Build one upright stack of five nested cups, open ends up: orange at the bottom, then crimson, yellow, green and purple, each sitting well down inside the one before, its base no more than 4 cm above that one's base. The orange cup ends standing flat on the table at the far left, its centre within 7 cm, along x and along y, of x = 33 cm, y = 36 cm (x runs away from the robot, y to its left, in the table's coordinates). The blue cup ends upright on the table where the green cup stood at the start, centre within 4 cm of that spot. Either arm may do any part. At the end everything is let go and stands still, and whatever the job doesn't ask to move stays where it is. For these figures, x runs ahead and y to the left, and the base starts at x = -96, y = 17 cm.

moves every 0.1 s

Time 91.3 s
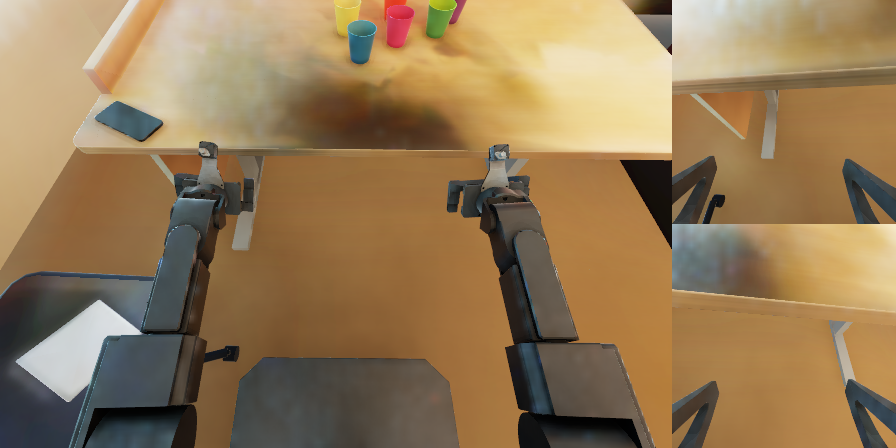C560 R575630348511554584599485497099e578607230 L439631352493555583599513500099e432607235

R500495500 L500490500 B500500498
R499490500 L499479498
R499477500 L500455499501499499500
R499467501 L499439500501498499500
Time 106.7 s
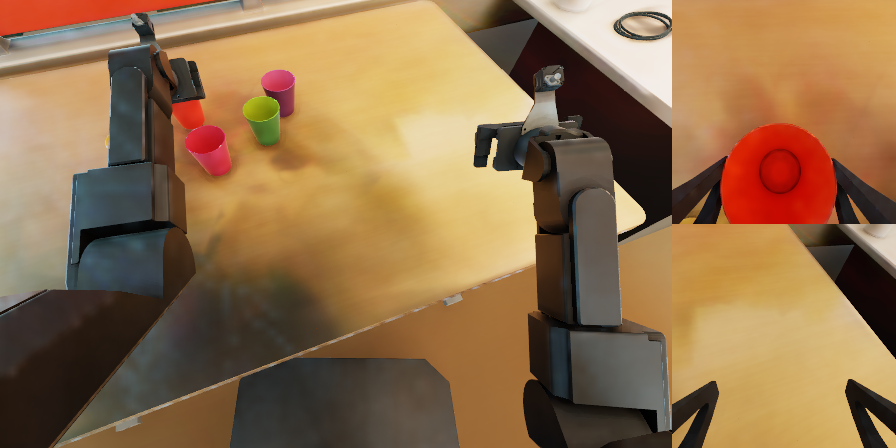C561 R574594350509554584599486498099e582604240 L417603389483573566596499526076e430586281

L439478486503490501500
L440483485503489501500
L441490483502488501500
L441494482501488501500
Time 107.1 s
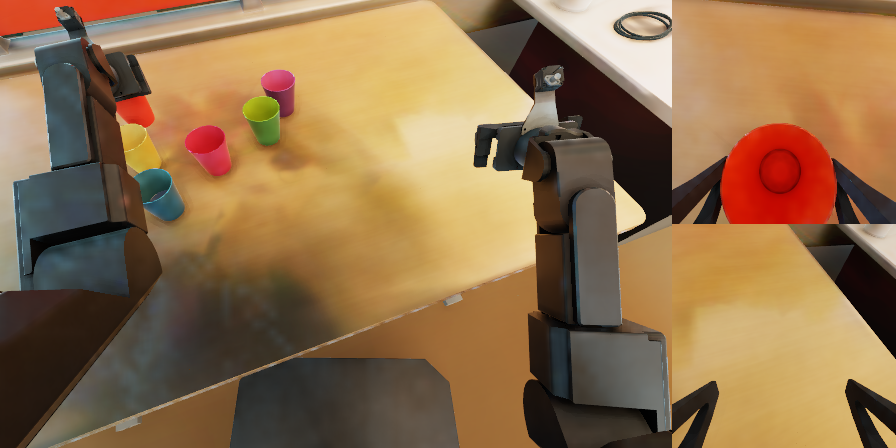C561 R574594350509554584599486498099e582604240 L389597382471571564591499542076e420584277

L440497483500488500500
L439499483500487500500
L444499484500488500500
L449496487501490500500
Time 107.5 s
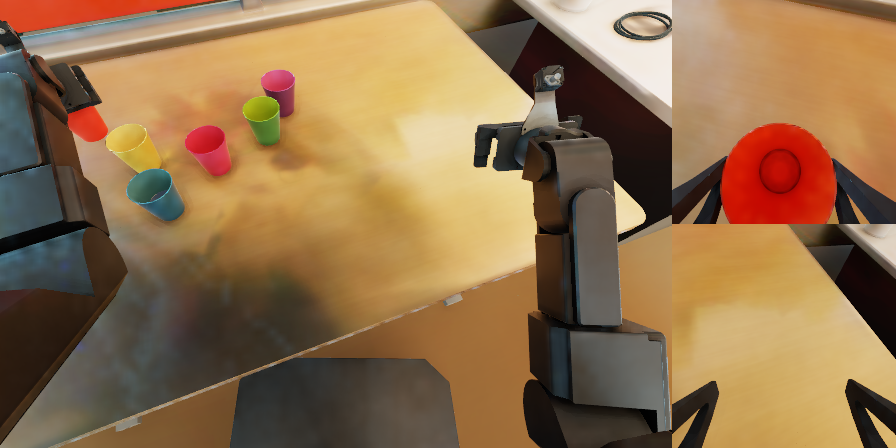C561 R574594350509554584599486498099e582604240 L366599374460571558582500557076e412581274

L455496491501493500500
L457498492501494499500
L466506493501495499500
L475512495500497500500
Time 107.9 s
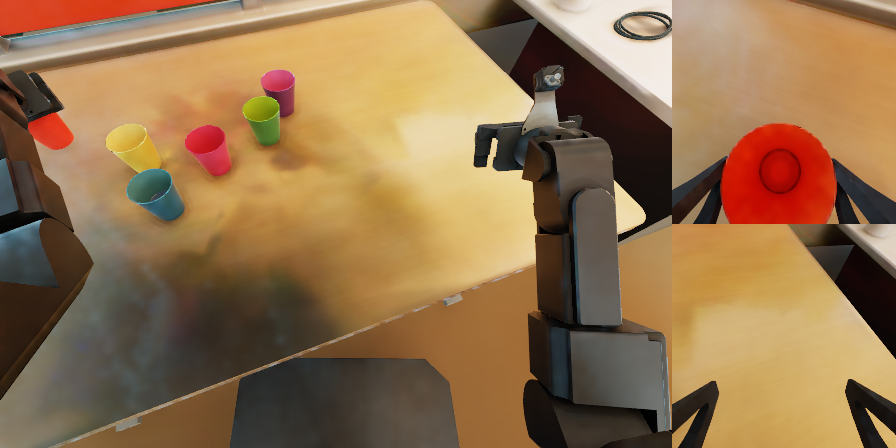C561 R574594350509554584599486498099e582604240 L350601369455571555577500564076e405577273

L489518500
L497519502
L501513504
L502509505
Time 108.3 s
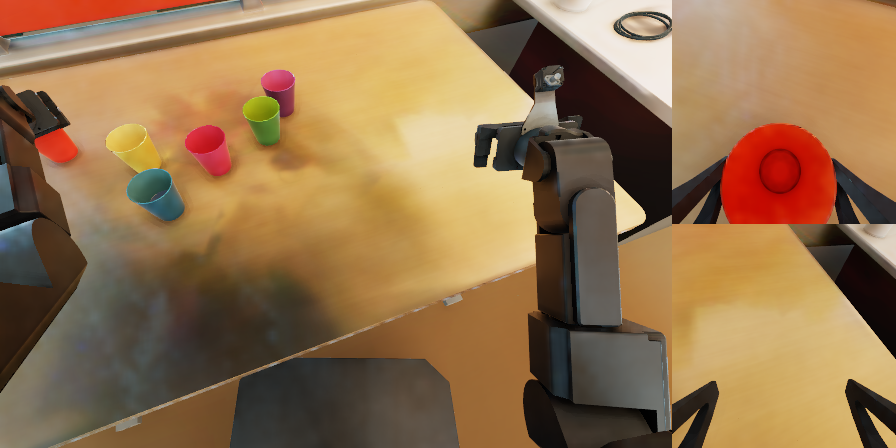C561 R574594350509554584599486498099e582604240 L347608369454571554577501564076e404576273

L503503505
L504503504
L504502504500501499525
L504502503500501498525
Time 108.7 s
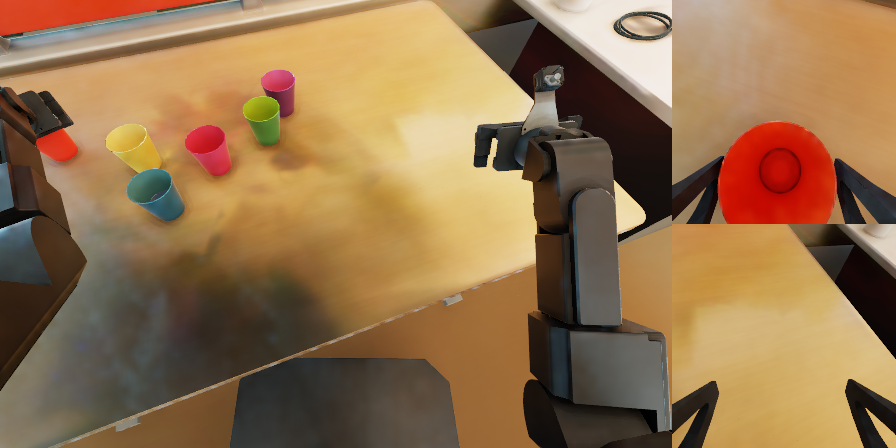C561 R574594350509554584599486498099e582604240 L347609369455571554577500564083e404576273

L503500503501500499516
L502496504
L503497504
L501496503
L501497503
L501498502
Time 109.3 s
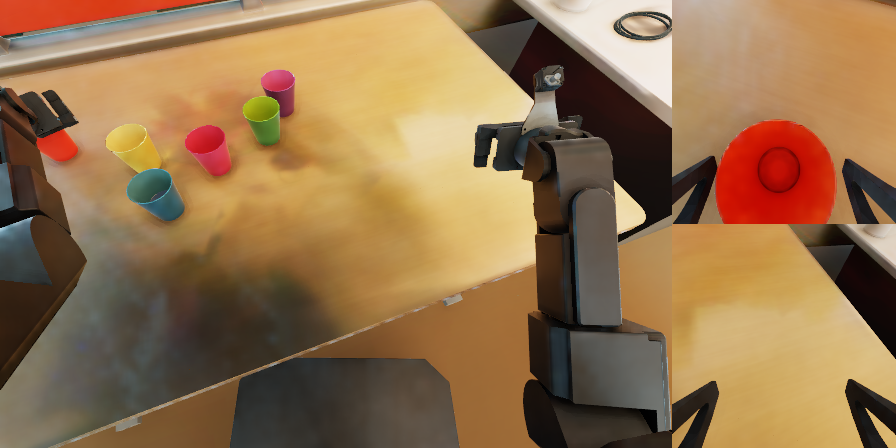C561 R574594350509554584599486498099e582604240 L347610369455571554577499564099e404576273

L501499502
hold
L502501501
hold
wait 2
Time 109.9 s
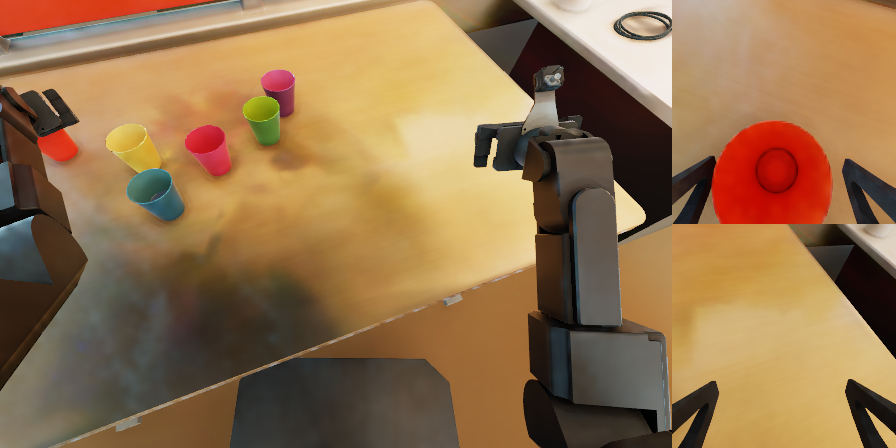C561 R574594350509554584599486498099e582604240 L348609370456571555577499564099e405576273

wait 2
L503490496
L507480493
L514462489502502502500
L519459482501503502500
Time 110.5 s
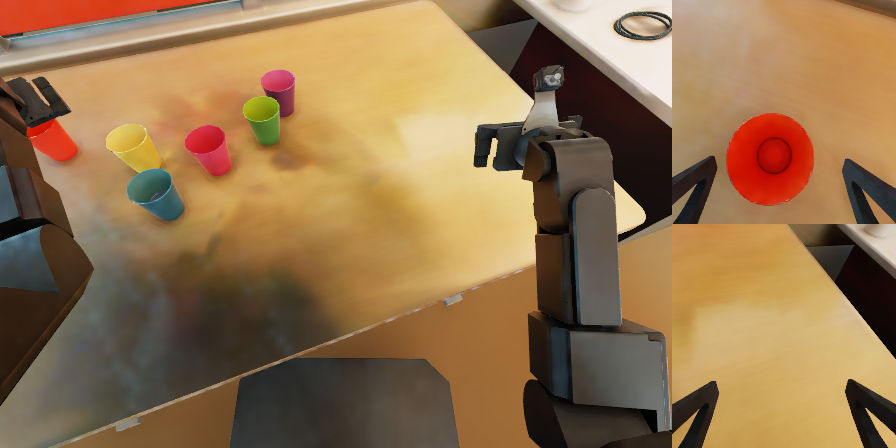C561 R574594350509554584599486498099e582604240 L352600366458573554578499563099e406579271

L530460483502507503500
L539462487503511502500
L555475489502515502500
L564486490502517502500
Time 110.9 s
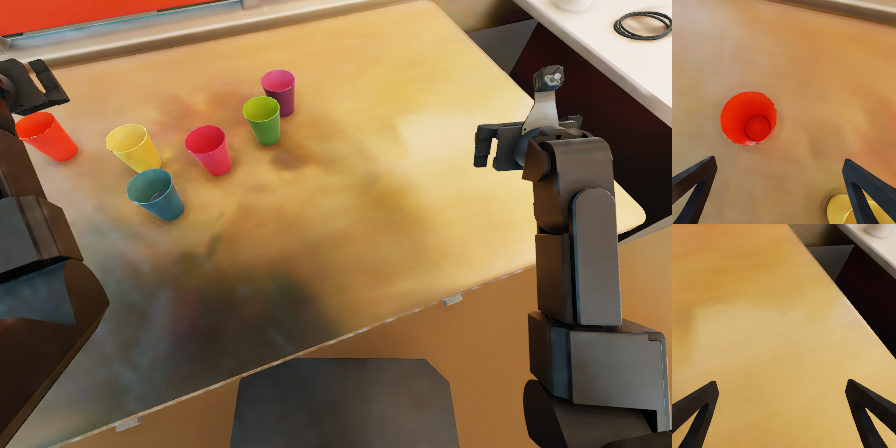C561 R574594350509554584599486498099e582604240 L368588361466572561586498551099e409586264

L573499493501520501500
L575506495500522502500
L575509495500522502500
L574512495500522501500
